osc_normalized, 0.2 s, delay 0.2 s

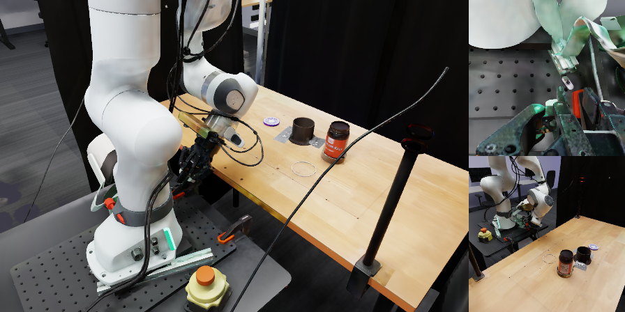R 149 108 58, -71 0 -71, 0 100 0, 26. Camera -192 -560 674, 50 64 -58, 78 -62 0

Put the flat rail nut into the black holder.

[-0.012, -0.001, -0.010, 0.000, 0.000, 0.000, 0.41]
